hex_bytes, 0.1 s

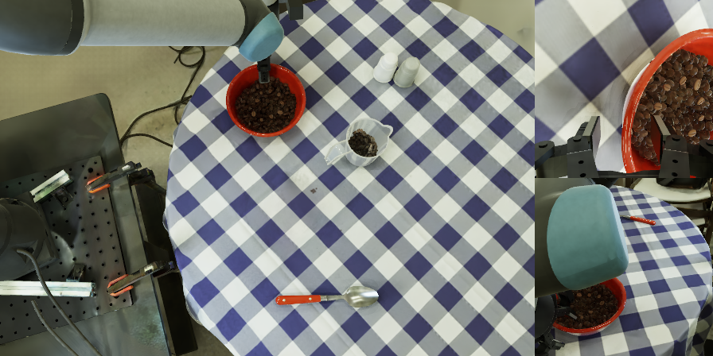R -13 888 471, 4 89 -45, 8 -45 -89, 42. Camera 935, 0 97 25, 100 0 0

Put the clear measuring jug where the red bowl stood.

80481E742800800800818
